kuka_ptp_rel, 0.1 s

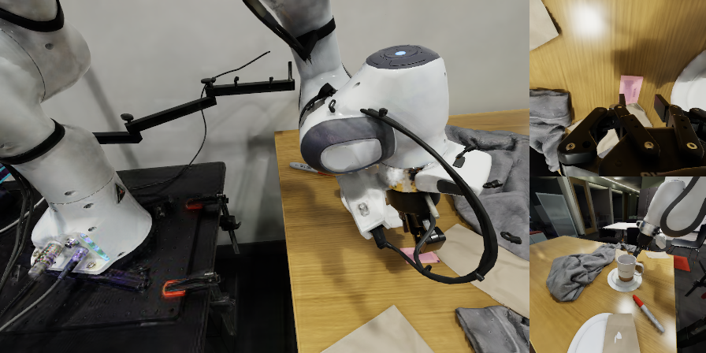R joints -10 31 3 -132 1 181 -10, 586 -72 45, 30 -2 -95, 0 100 -2, 46. Camera 327 -358 459, -2 78 -63, 99 -5 -9

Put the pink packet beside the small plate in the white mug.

PTP_REL {A1 0.40, A2 0.56, A3 -0.38, A4 0.00, A5 0.18, A6 1.06, A7 0.40}
GRIP(45.5)
